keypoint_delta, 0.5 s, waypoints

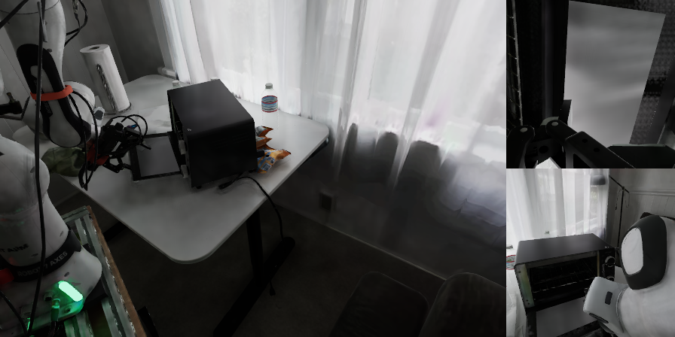R -410 579 807, 55 76 34, -66 65 -38, 88. Camera 646, -4 62 78, 100 7 0

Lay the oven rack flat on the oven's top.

R516454501484518474544467512
